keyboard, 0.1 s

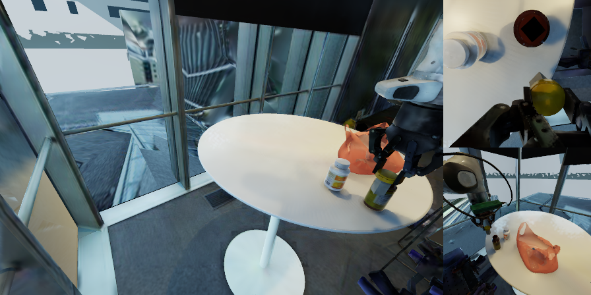R 389 246 329, 0 100 2, 40 1 -92, 39. Camera 392, 1 49 87, 100 -2 0

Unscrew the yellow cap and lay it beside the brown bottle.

> a2 f13 s1 x39
